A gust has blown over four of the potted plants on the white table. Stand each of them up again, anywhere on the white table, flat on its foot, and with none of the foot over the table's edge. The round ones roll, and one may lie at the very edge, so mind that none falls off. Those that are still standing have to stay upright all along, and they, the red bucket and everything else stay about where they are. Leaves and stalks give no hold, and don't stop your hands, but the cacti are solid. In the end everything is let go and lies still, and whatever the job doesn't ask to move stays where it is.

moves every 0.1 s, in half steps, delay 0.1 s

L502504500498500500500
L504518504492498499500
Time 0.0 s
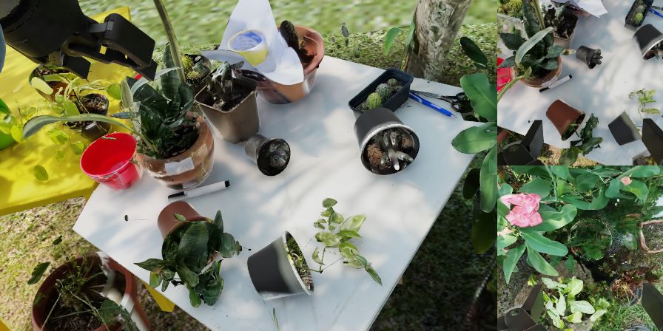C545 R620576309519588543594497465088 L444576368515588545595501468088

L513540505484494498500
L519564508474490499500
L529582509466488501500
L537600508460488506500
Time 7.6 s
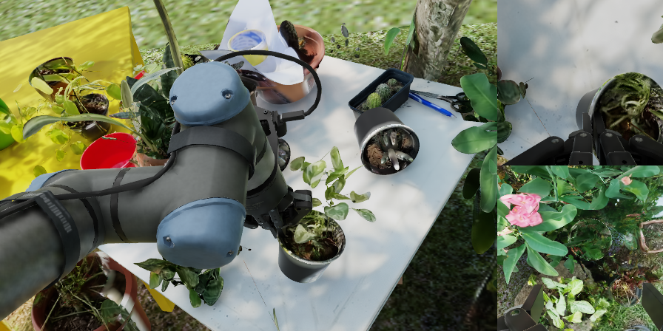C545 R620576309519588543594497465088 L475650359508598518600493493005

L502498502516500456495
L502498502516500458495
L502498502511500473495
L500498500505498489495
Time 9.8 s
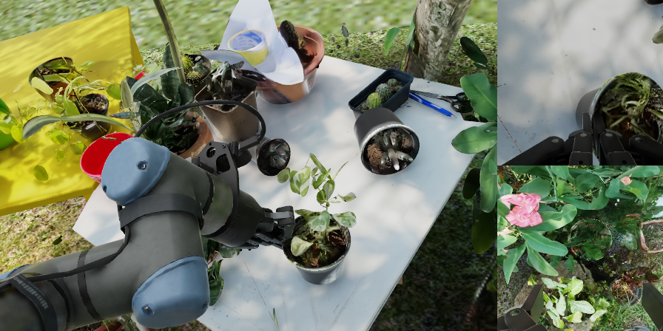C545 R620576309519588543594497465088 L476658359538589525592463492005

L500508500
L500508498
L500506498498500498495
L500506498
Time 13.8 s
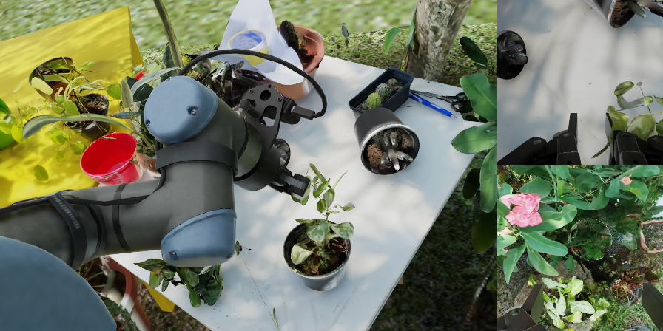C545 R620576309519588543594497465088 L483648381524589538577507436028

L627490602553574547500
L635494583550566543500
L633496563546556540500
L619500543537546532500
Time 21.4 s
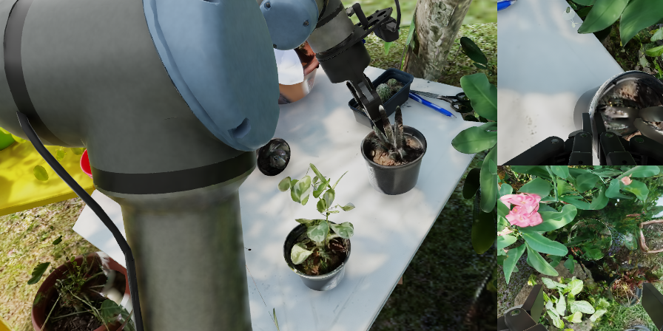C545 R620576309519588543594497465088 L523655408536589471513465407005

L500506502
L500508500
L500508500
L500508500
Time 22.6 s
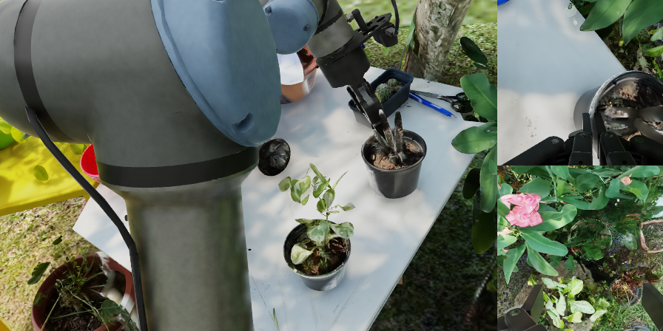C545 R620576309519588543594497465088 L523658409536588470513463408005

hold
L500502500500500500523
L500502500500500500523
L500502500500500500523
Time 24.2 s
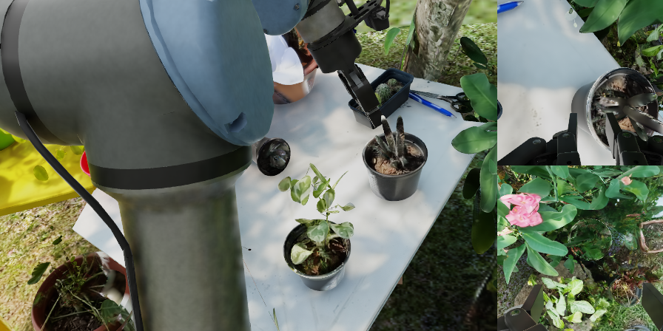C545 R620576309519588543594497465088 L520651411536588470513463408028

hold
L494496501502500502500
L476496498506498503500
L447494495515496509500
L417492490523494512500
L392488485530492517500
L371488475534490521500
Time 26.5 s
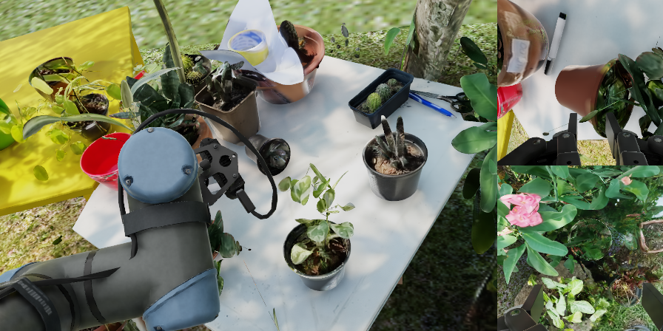C545 R620576309519588543594497465088 L435646368472584546544554428028

hold
L498508504
L497516508
L495520511
L495518509498498500500
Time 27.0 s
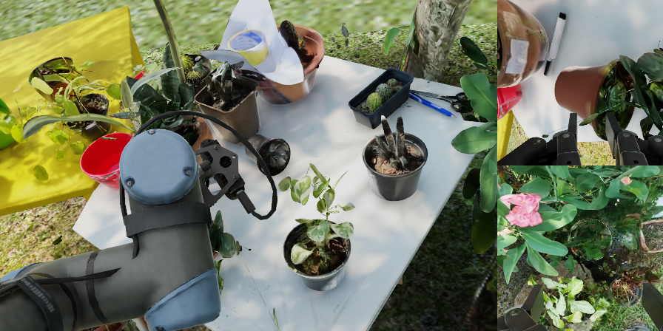C545 R620576309519588543594497465088 L435647369472584546544554428028

L495516509
L495516509
L497510508
L497510506
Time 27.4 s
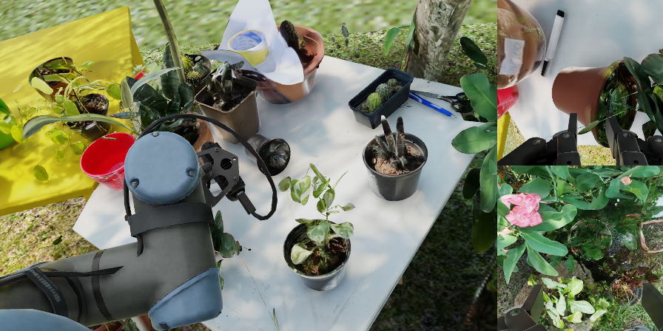C545 R620576309519588543594497465088 L434650371472585545544553428028

L496510504
L496512504
L496510504
L496510504500498498500
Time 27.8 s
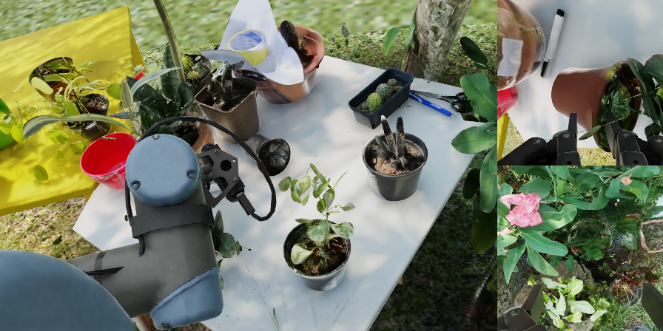C545 R620576309519588543594497465088 L434652372472585545544553428028

L496508504
L498508504
L498506504
L498506502
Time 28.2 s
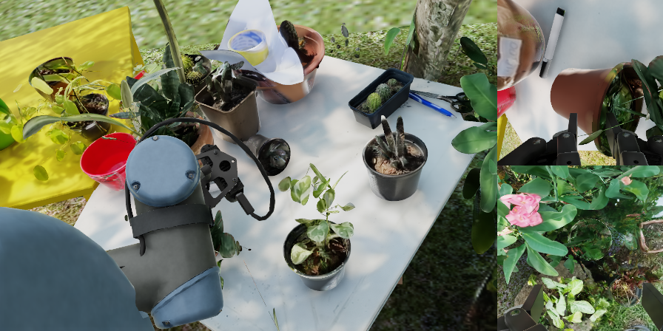C545 R620576309519588543594497465088 L433653372472585545545553428028

L498504502
L498506502
L498506502
L498506502
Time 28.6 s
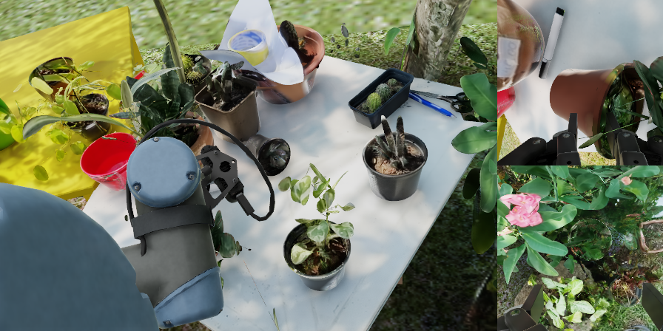C545 R620576309519588543594497465088 L433654373472585545545553428028

L498506502
L498506504
L498506502
L498504502498500500500
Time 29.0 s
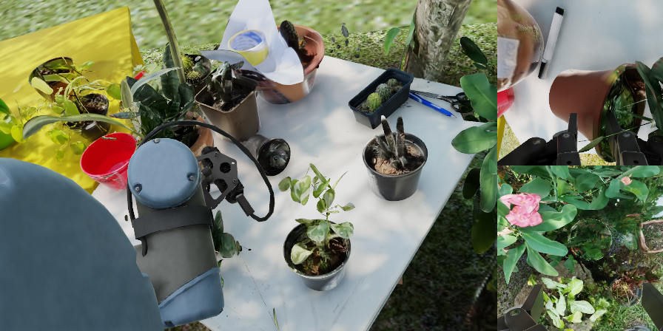C545 R620576309519588543594497465088 L433655373472585545545553428028

L498504502
L498504502
hold
hold
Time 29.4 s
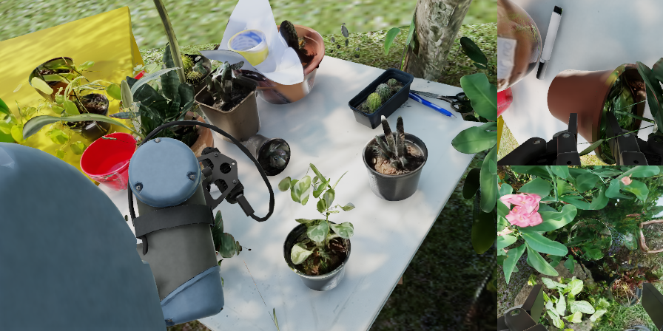C545 R620576309519588543594497465088 L433656374472585544545552428028

hold
hold
L498498502500500500472
L500498502500500500472
L500498500500500500473
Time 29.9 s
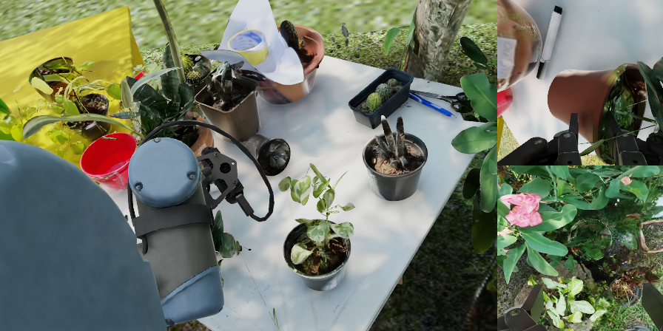C545 R620576309519588543594497465088 L432656374472585544545553428020

L502500498500500500486
L502500498500500500486
L502500498500500500487
L500488498
L500476500
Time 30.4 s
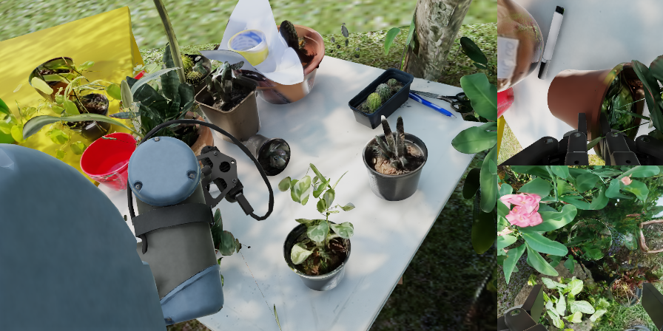C545 R620576309519588543594497465088 L432655374472585545545553428012

L500464502
L500468502500500500489
L504472502487500491491
L508476499474500482493
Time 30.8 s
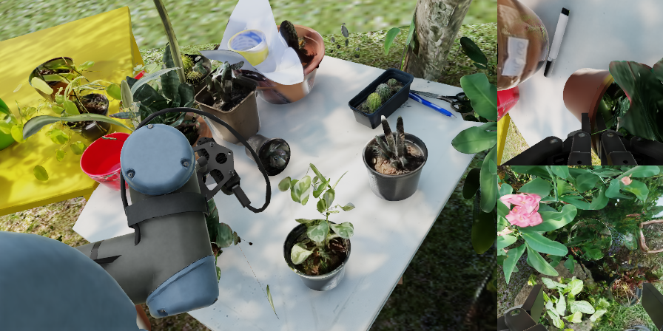C545 R620576309519588543594497465088 L433651373473586543546551427006

L508476501466500477494
L508482501468500479495
L506488503468500479495
L508492501466500477495
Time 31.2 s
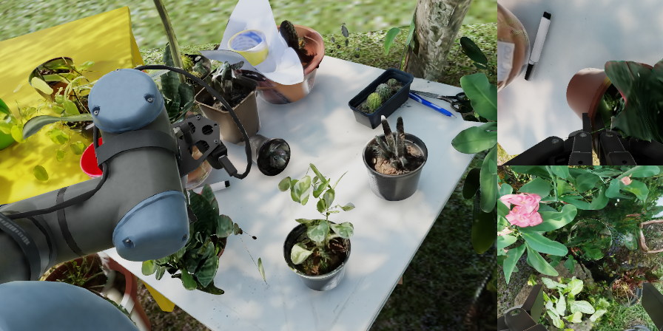C545 R620576309519588543594497465088 L434647373484596525551530419005

L506496501466500477495
L508500501466500479495
L506506501466498479495
L506508499466498479495
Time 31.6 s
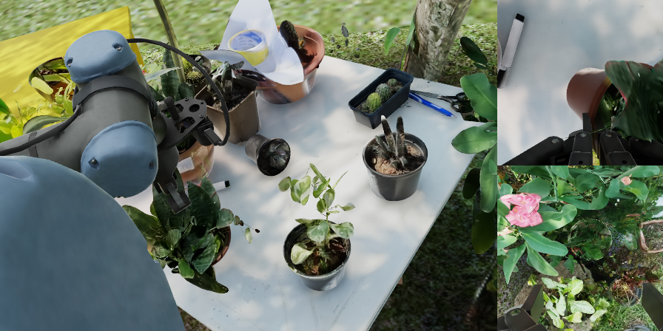C545 R620576309519588543594497465088 L436647373498600503553504415005

L504510500466500477495
L504512500468500477495
L502508502479500486495
L502510502483500490495
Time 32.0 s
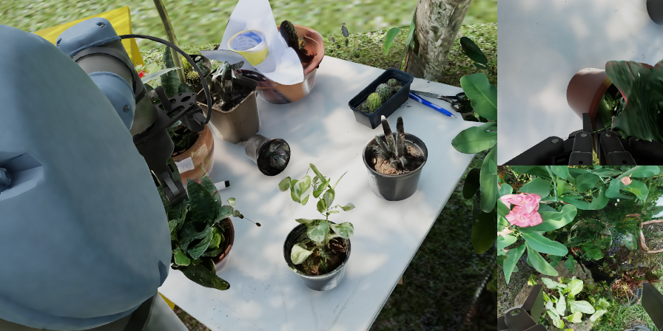C545 R620576309519588543594497465088 L437649372512598482552479417005

L502510502483500490495
L502512502479500486495
L500508502485498489495
L500506502489500493495
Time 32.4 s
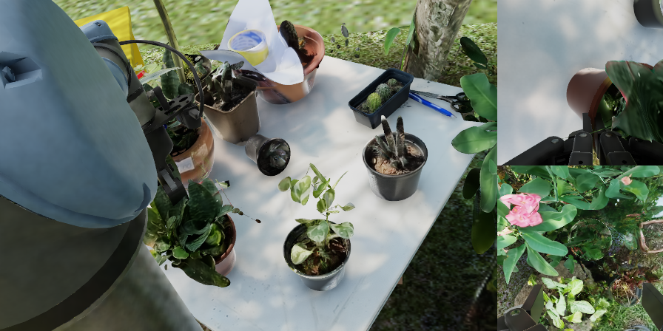C545 R620576309519588543594497465088 L438651372518594471550466421005

L500508502489500493495
L498508502487500493495
L498508502489500493495
L498506500491500493495
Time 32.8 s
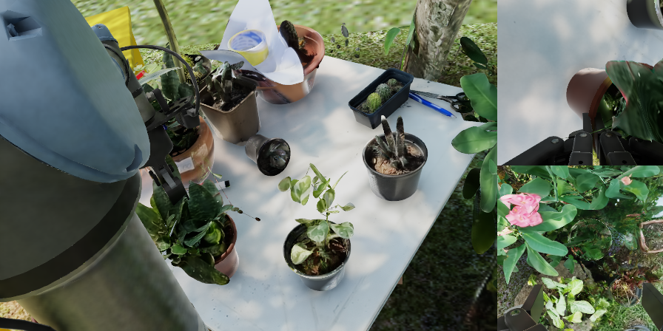C545 R620576309519588543594497465088 L438653372522591464549458423005

L500506500491500493495
L500504502493500495495
L500504502
L498504502
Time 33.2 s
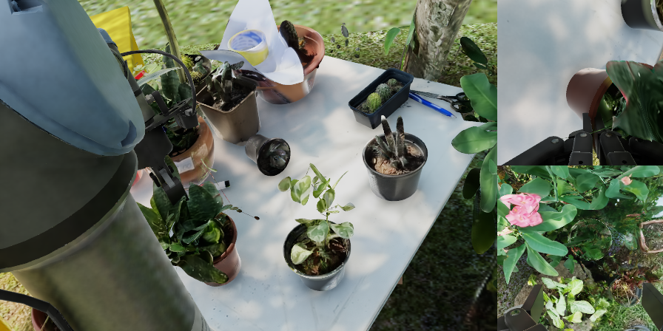C545 R620576309519588543594497465088 L438654372526588460547452425005

L498506502
L498506502
L498506500
L498506500
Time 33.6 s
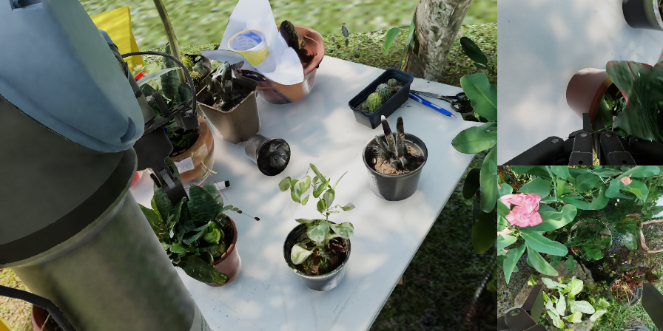C545 R620576309519588543594497465088 L438655372526588460546452425005

L498506500
L498506502
L500506500
L500506500
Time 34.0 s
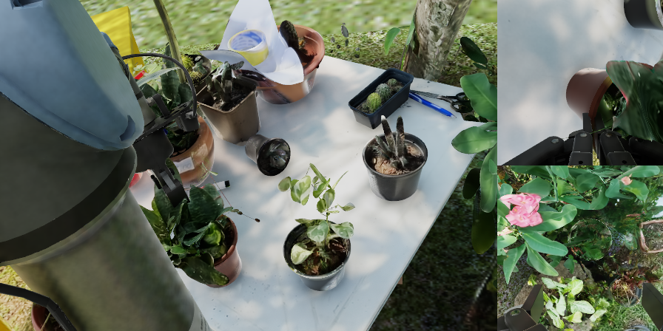C545 R620576309519588543594497465088 L438656372526588460546452425005

hold
hold
hold
hold
L498502502500500500523
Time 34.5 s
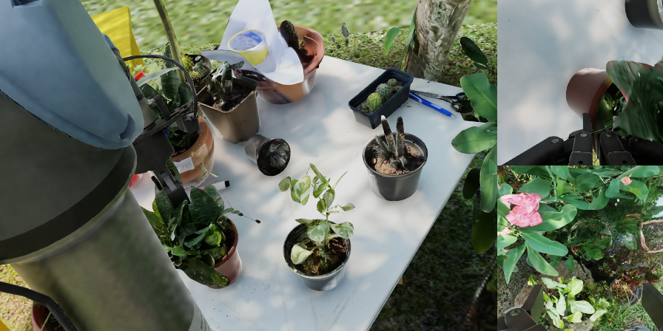C545 R620576309519588543594497465088 L438656372526588460546452425005

L498502500500500500523
L500502500500500500523
L500500500500500500511
L496490504
